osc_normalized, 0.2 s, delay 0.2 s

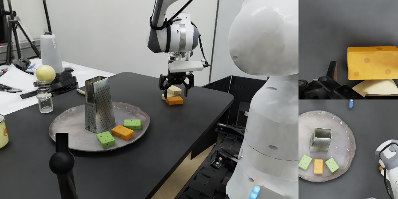R 429 -405 29, 0 0 -100, 68 73 0, 88. Camera -17 438 427, 52 -75 -40, -82 -57 1

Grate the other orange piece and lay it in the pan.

[0.006, -0.004, -0.037, 0.000, -0.002, 0.013, -1.00]
